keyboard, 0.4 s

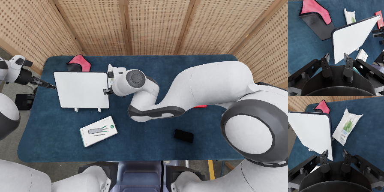R -174 727 313, -45 87 22, 87 37 33, 50. L -511 699 335, 47 88 4, 81 -42 -40, 50. Camera 857, 0 93 37, 100 0 0

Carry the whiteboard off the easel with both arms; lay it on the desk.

R> a17 r8 s4 i1 q2 j3
